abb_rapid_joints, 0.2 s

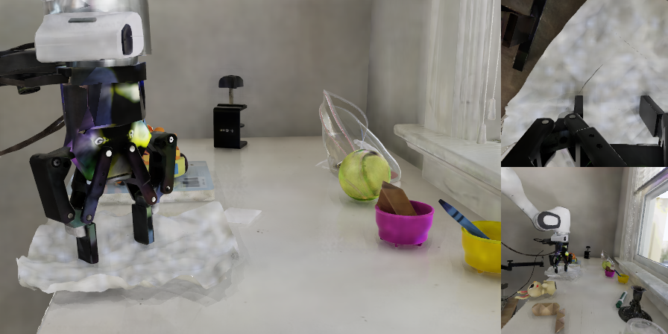R joints 9 -23 5 -153 0 132 81, 385 94 17, 2 -2 -100, 91 41 2, 59. Camera 274 -458 220, 40 89 -23, 91 -41 0
MoveAbsJ [9.2,-22.7,5.2,-152.9,0.1,131.9,80.8], vmax, fine, tool0;
g_MoveTo 58.8;

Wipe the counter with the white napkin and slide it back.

MoveAbsJ [10.8,-16.8,7.6,-148.2,1.7,132.0,84.1], vmax, fine, tool0;
g_MoveTo 58.1;
